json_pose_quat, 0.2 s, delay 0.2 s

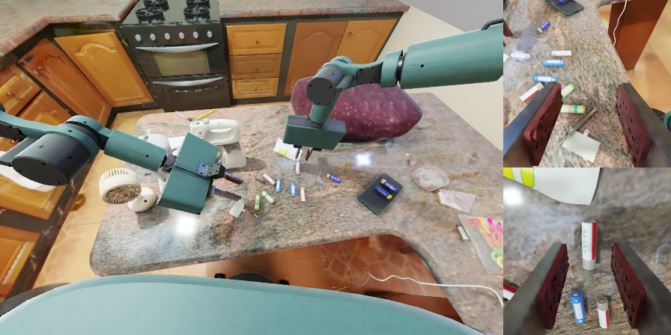R 574 -135 66, 0 1 -100, -9 -100 -1, 25. L 384 57 166, 0 -82 -57, -100 0 0, 33. Base. Head 5 57. Camera 212 7 523, 55 4 -84, 9 -100 1
{"right": {"position": [0.574, -0.135, 0.066], "rotation": [0.003, -0.999, 0.044, 0.001], "gripper": 0.025}, "left": {"position": [0.384, 0.057, 0.166], "rotation": [0.327, 0.625, -0.629, 0.328], "gripper": 0.033}, "base": [0.000, 0.000, 0.000], "head": [0.082, 0.998]}

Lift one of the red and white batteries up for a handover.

{"right": {"position": [0.575, -0.136, 0.066]}, "left": {"position": [0.381, 0.047, 0.160], "gripper": 0.032}, "base": [0.000, 0.000, -0.001], "head": [0.082, 0.997]}
